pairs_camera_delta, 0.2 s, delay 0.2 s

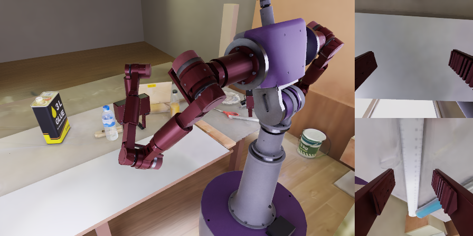R 452 -33 1421, 18 85 50, 22 -53 82, 45. L -204 51 1105, 0 85 53, 78 -33 54, 92. Camera 804, 0 -84 -55

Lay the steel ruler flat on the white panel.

R: position x=-4 y=+28 z=+15 rotation rx=+0.2 ry=-0.3 rz=+0.4 grip=-1
